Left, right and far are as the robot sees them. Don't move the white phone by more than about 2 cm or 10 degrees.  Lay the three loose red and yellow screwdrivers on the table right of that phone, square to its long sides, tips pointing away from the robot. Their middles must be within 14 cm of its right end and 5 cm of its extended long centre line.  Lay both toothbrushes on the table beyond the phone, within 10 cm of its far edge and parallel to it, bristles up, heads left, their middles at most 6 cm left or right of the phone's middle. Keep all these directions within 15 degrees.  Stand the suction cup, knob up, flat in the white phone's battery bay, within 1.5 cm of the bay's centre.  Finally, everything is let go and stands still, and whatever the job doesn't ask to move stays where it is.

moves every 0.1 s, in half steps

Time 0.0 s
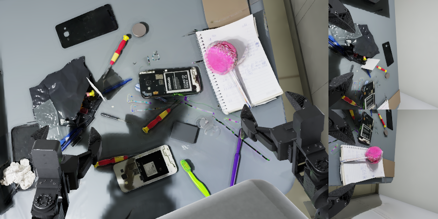C578 R557757313475557578596502529093e600706184 L449760298503560580600501496092e449710166

R491502495494490498494 L492500520494508500490
R482506490489478496494 L482500538485516500490
R469502491481460488481 L455490585477528506467
R459508485474446482483 L442490612470538510472e349510705
R452500492477440478474 L430478631471540514460e341464723
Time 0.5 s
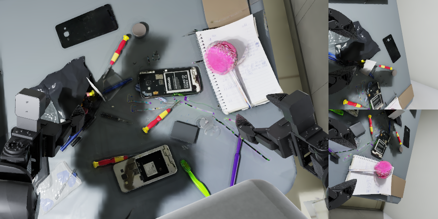C578 R549761307459573555581502558073e611707201 L444762313520576562596498472060e430713193

R450510487478440476482 L433486624468542515470
R450518487481440473475 L448506593477530514471
R450526485482438471482 L458526560486518512483
R452532485485438468475e508452672 L489528522490510505491
R456538486490440465483 L494510506
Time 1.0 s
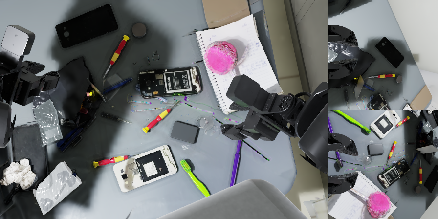C578 R536768301460590516539501592038e620700241 L435765330524586545588500453027e412701224

R469544491493456475484
R481548494497472482491
R493532496499488491495
R495510496
hold
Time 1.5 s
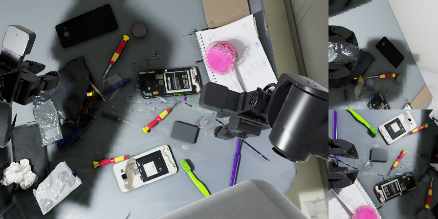C578 R533776300468594507522500597026e615697255 L435765330524586545588500453027e412700224

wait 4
R485514508
R472530515
R472536510
R482538505
R493530502
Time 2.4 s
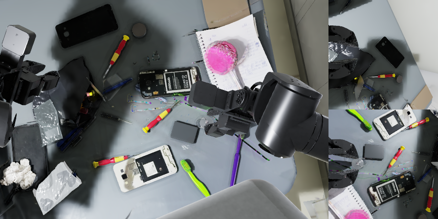C578 R528782302468594507522500597026e611699256 L435765330524586545588500453027e412700224

R499522497
R501512498501500498480
R499506496500500500480
R499500497500500500486
hold
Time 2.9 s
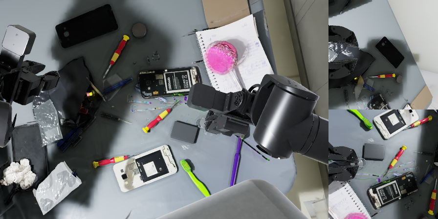C578 R528785302468594507522500597004e610700256 L435765330524586545588500453027e412700224

R500486500
R500470500
R479448487
R460436473
R460456479
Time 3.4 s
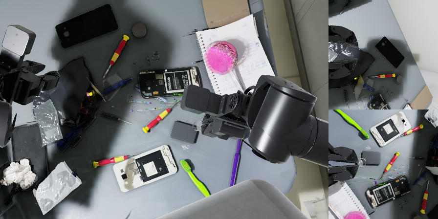C578 R524776298469595507522500597003e608700258 L435765330524586545588500453027e412700224

R482484497
hold
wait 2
R483496488500490500500
R464492474500482500500
R433492446500464500500
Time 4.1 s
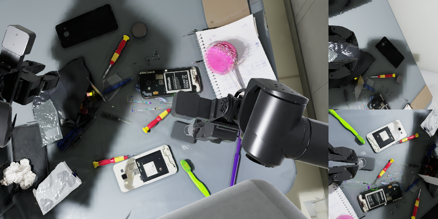C578 R518774294468595504513500599003e604700261 L435765330524586545588500453027e412700224

R410496426500452500500
R403500422500448500500
R406502425500448500500
R433520446503462499500
R458540466503476499500
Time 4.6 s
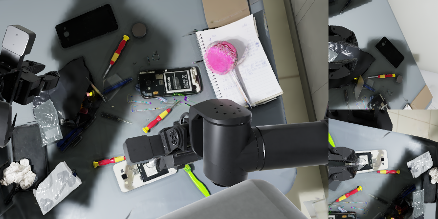C578 R496776277467594492474499596003e591697271 L435765330524586545588500453027e412700224

R486550483499488497500
R500546494
R504532499
R502520494
R499510496500500500523
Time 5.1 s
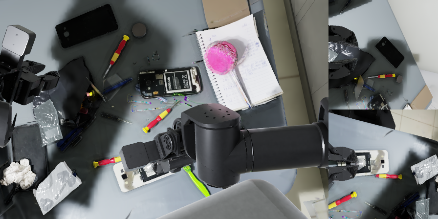C578 R495784276469594490470500595006e589698271 L435765330524586545588500453027e412700224

R501506496500500500523
R499502496500500500517
R501502496500500500506
R501502496
hold
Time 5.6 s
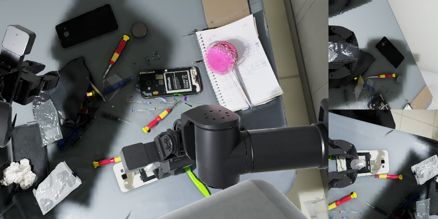C578 R495784276469594490470500596025e589698271 L435765330524586545588500453027e412700224

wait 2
R500476500
R500450500
R472442508501502504500
R448450511500506508500
R409470512496510513500
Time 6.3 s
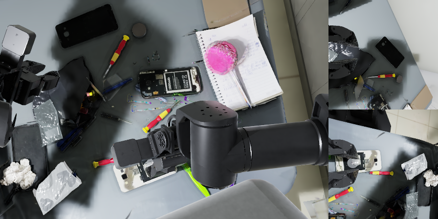C578 R490775276467594491472500596025e586697272 L435765330524586545588500453027e412700224

R381490513495512517500
R405506508496510513500
R438514506498508508500
R472512504
R490502499
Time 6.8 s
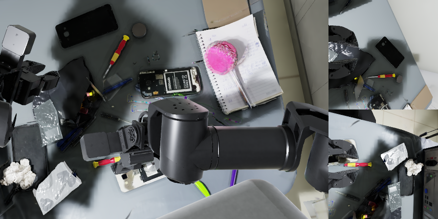C578 R471775278457590491479500598025e573702269 L435765330524586545588500453027e412700224

hold
hold
R485518500499498502500
R470538495
R478546491
R484542491
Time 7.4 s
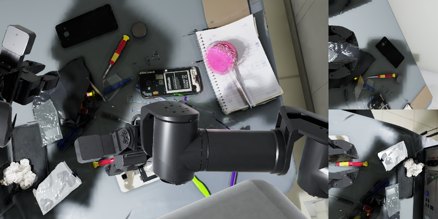C578 R466782278456589491478500598025e570703267 L435765330524586545588500453027e412700224

R494532498
R499522497
R500512500501498498482
R499504497501498498482
R498498499500500500487
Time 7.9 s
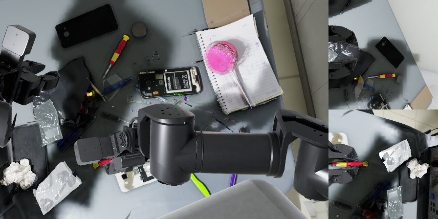C578 R466786278457590490478500598012e568704266 L435765330524586545588500453027e412700224

hold
R499484502
R500470500
R497448501
R497436503e502478526
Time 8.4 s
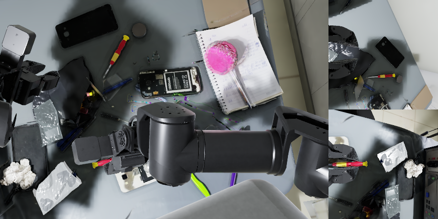C578 R466779277457590490478501598012e568703268 L435765330524586545588500453027e412700224

R496458505e502482521
R498484508
hold
hold
hold
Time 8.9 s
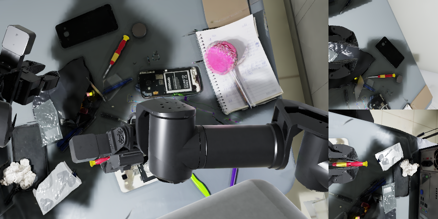C578 R465775277457590490478500598012e570700271 L435765330524586545588500453027e412700224

R519492500500486500490
R534486498500474500490
R566490504503456499490
R588498500503438499490
R606506508503434497490
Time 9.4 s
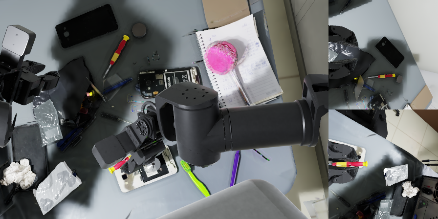C578 R479773275463589473442500582012e581690279 L435765330524586545588500453027e412700224

R607506506503434497490
R607504506503434497490
R605504505503434497490
R603506505503436499490
R603504505503434499490
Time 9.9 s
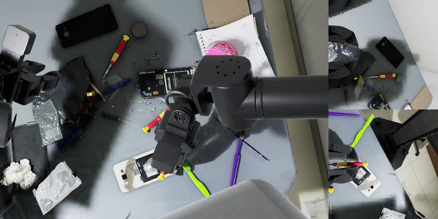C578 R505773273485589457405499531012e591679285 L435765330524586545588500453027e412700224

R603504505503434497490
R599504505503436497490e503490505
R597504503501436498490e499496502
R592502501500438500490
R566528502501456498490
